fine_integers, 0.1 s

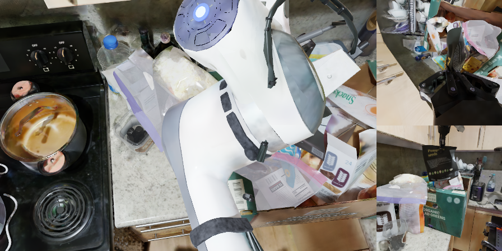R 572 1 537, 40 -50 -77, -45 62 -64, 7. Camera 217 167 1011, 44 3 -90, 9 -100 1
57242,143,53701,-8616,26113,-9283,721

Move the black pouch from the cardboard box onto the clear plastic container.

53706,4161,54292,-10300,25392,-8808,666
